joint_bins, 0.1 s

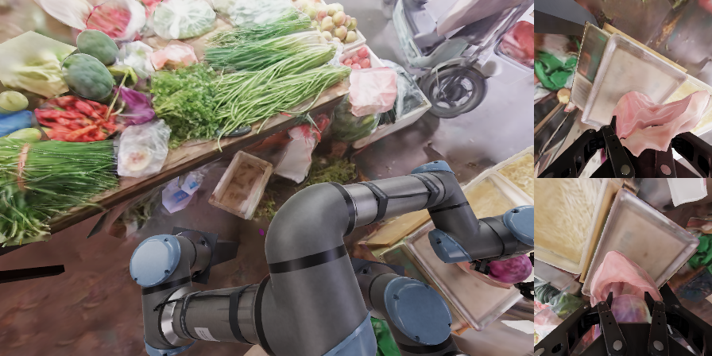R joints -152 -99 -126 -60 106 46, 121 -663 37, 13 35 -93, -94 35 0, 59. L joints -156 -144 -62 -46 73 -139, 152 -575 38, -15 -39 -91, 94 -35 0, 58. Camera 89 5 766, 27 11 -96, 16 -98 -6

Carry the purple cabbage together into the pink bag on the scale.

128 127 127 130 128 128 169 128 127 128 129 128 128 168
